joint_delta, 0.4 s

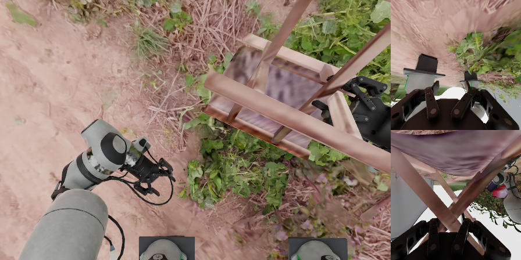R joints -4 -12 3 -139 111 114 49, 576 -110 595, 54 84 0, -84 54 0, 55. L joints 6 23 9 -131 -25 96 -9, 295 276 220, -63 -57 -53, 66 -75 1, 76. Camera 487 145 1055, 3 3 -100, -1 -100 -3

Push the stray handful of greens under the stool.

R497495494481495481490460 L502499499500503500500501
